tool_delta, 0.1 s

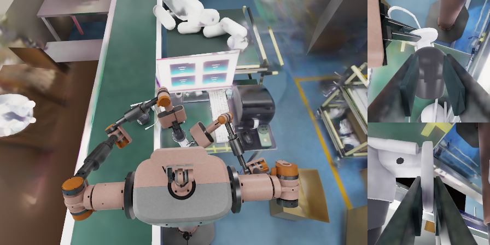R 5 1182 521, -61 77 -16, 54 26 -80, 8. L -62 1058 555, 20 95 -24, -93 11 -35, 24. Camera 1309, -2 87 50, 100 3 0

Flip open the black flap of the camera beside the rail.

R500500500500500500492 L499500503501500500499
